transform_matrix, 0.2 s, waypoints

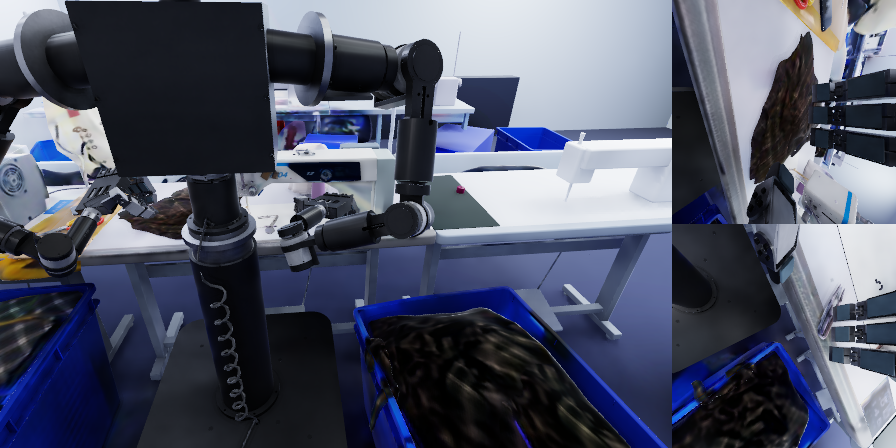R 167 -245 21, -12 10 -99, -38 92 14, 85, tips -110 -52 139, -139 -147 130, -113 -167 129, -88 -186 128. L 232 264 120, 31 -43 -85, 90 42 11, 48, tips -110 61 134, -113 118 134, -87 136 133, -65 157 126. Camera -812 -185 621, 87 -10 -49, -11 -99 0
right matrix: -0.918 -0.377 -0.121 0.167 -0.389 0.916 0.100 -0.245 0.073 0.139 -0.988 0.021; gripper: 0.085; thumb: -0.110 -0.052 0.139; index: -0.139 -0.147 0.130; middle: -0.113 -0.167 0.129; ring: -0.088 -0.186 0.128
left matrix: -0.311 0.899 0.308 0.232 0.795 0.423 -0.433 0.264 -0.520 0.111 -0.847 0.120; gripper: 0.048; thumb: -0.110 0.061 0.134; index: -0.113 0.118 0.134; middle: -0.087 0.136 0.133; ring: -0.065 0.157 0.126

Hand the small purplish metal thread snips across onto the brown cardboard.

right matrix: -0.939 -0.320 -0.124 0.167 -0.333 0.938 0.099 -0.255 0.084 0.134 -0.987 0.020
left gripper: 0.047; middle: -0.088 0.136 0.133; ring: -0.066 0.157 0.126
